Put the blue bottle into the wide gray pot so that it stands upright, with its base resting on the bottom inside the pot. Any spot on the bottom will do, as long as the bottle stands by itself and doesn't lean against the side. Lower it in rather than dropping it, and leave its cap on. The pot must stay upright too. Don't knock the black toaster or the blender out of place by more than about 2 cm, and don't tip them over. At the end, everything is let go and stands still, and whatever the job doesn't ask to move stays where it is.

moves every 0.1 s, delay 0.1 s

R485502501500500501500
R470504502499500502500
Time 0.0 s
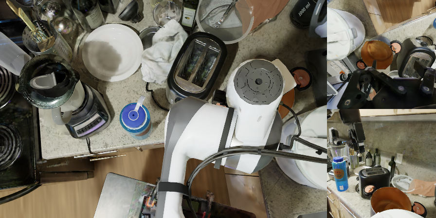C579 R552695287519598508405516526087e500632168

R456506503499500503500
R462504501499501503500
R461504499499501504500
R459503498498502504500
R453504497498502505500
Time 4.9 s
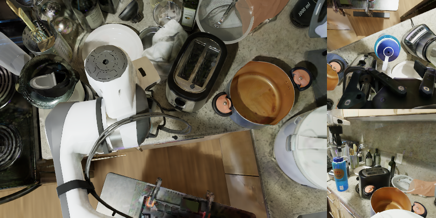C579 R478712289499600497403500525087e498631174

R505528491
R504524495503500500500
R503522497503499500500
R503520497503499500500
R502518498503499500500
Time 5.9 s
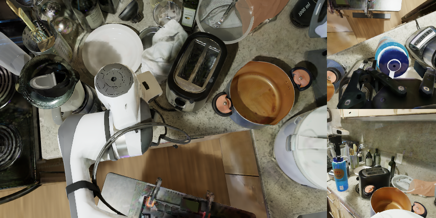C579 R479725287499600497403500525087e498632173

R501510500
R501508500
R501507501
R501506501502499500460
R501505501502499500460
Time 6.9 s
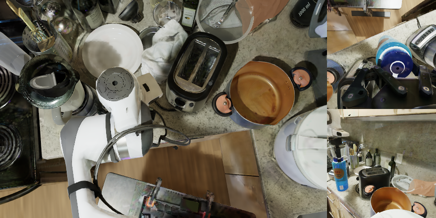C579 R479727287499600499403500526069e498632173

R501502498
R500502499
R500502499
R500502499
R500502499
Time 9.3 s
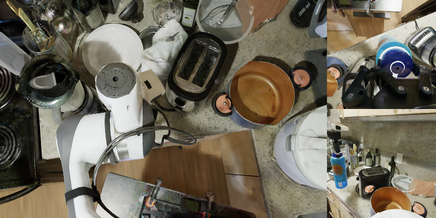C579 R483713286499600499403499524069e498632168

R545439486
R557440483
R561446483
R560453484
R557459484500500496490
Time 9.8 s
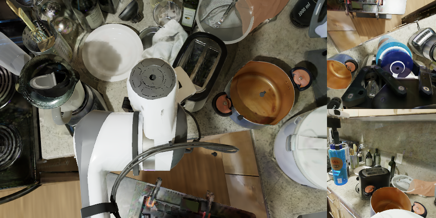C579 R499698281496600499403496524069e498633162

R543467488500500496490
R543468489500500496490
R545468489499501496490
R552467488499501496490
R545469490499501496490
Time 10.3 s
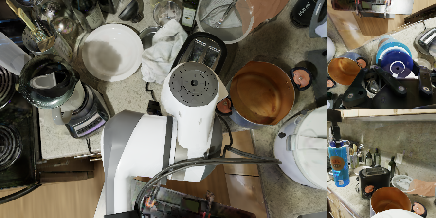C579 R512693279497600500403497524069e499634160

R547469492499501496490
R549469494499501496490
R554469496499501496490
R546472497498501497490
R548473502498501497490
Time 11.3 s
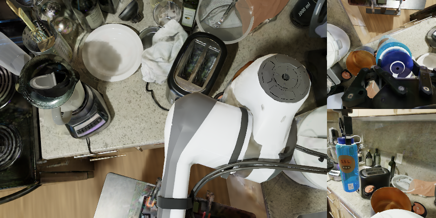C579 R539686281497600502403496523069e502632167

R552477519497501496490
R545478515497502496490
R546480518497502497490
R547481520497502497490
R550480523497501497490
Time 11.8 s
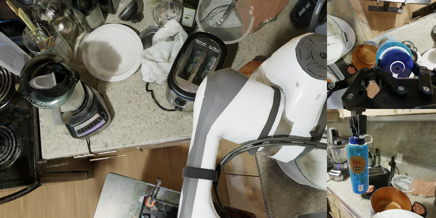C579 R552685289497600502403497523069e507631178

R542481518497501497490
R543482520496501497490
R543482523497502497490
R546482526497502498490
R539482521497502498490
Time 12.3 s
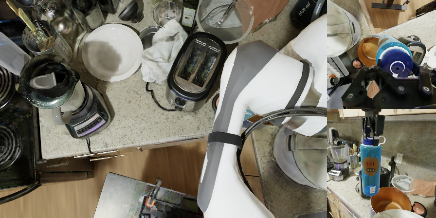C579 R565684298499600502403498523069e512632191

R539484522497501499490
R536484522
R535484522
R532484520
R528484516
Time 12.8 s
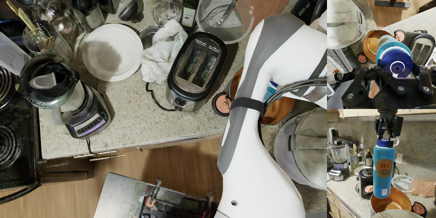C579 R576685306499600501403499523069e517635203

R524484513
R520484510
R517483507
R515483505
R515483503
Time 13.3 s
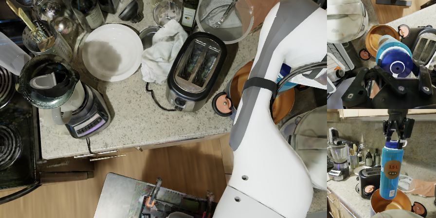C579 R581686311499600500403499523069e521638211

R514484503
R514484503
R512484501
R510484499
R508484497
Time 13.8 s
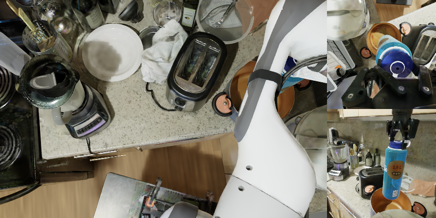C579 R584686314499600500403499523069e523640214

R507483496
R506484497
R504485499
R502489501
R501493501
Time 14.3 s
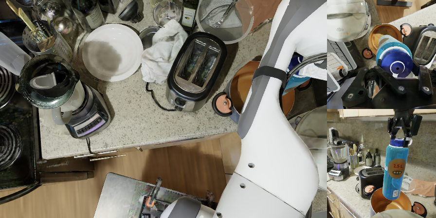C579 R585683312499600499403499524069e523641216

R501498501
hold
R500502499
hold
hold
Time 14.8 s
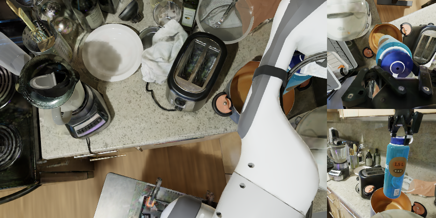C579 R586682313499600499403499524069e524642216

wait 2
R499515498
R499530497
R499544497
R498537497501501498490
R497539495
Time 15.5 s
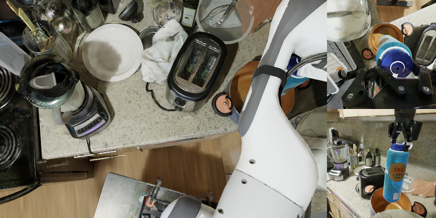C579 R586691313498600498403499524069e523641215

R496539494502500498490
R495543493502500498490
R495534493502500498490
R495536493502500498490
R495537494502500497490
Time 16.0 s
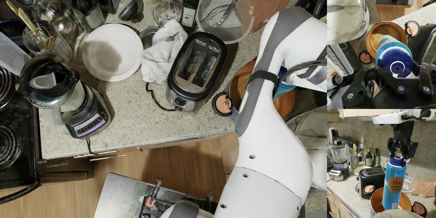C579 R586706313498600498403498525069e522640214

R495538495502500497490
R495534495502500497490
R495529495
R496523495
R496518495
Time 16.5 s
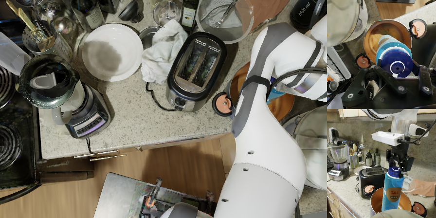C579 R586719313498600499403499525069e522640213

R496514495
R496509496
R496507497
R496506497
R496507497
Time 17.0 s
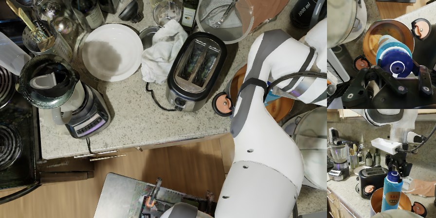C579 R586723312499600499403499525069e522640213

R497507497
R497507497
R497507498
R497505498
R497503498
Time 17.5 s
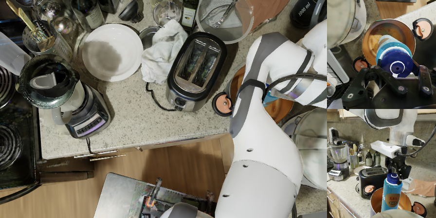C579 R586726312499600499403499525069e522640213

R497501499
R497500499
R497500499
R497500498
R497500497
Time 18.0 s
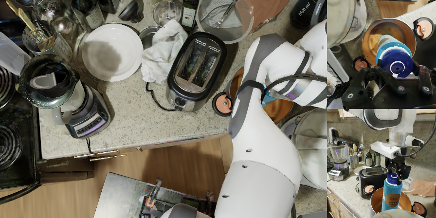C579 R586726312500600500403500524069e522639213

R498500497
R499501498
hold
hold
hold
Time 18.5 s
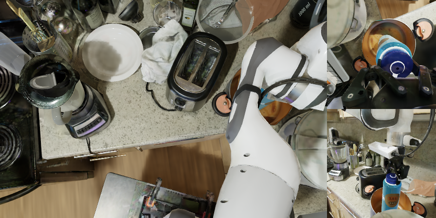C579 R585726311501600501403501524069e521639211

R501501501499501500519
R501501501499501500519
R501501501499500500519
R501501501500500501513
hold
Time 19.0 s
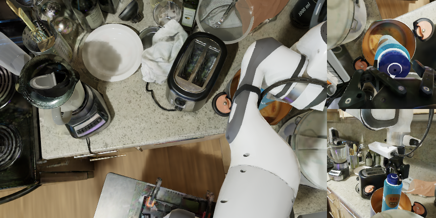C579 R585726311501600501403501525087e521639211

hold
hold
hold
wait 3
R499499502
R499481502
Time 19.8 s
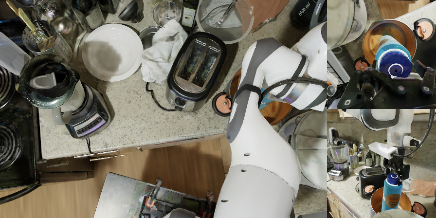C579 R586727311501600500403501525087e521639211

R499464502
R498442501
R498426499
R497441497
R497463497
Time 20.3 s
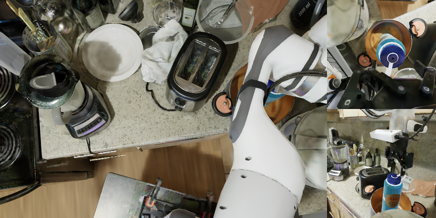C579 R586709313501600501403501525087e521639211

R497486497
R497499497
R497502497
R498502497
R498500498
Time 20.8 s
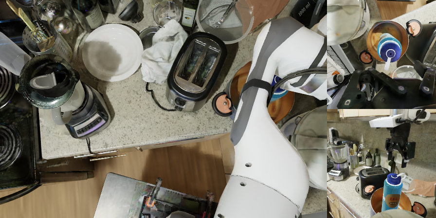C579 R586705312501600501403501525087e521638210

R499500499
R499499499
hold
hold
hold
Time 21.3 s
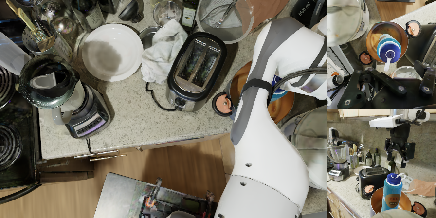C579 R585705312500600500403500525087e521638210

hold
hold
hold
hold
hold
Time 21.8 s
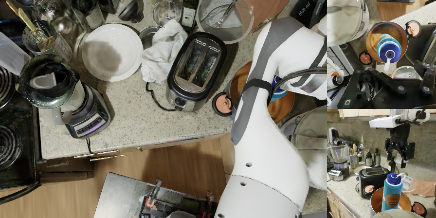C579 R585705312500600501403500525087e521638210

hold
hold
hold
hold
hold
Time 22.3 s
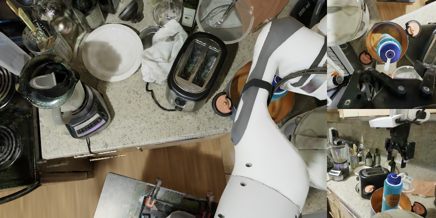C579 R585705312500600501403500525087e521638210

done
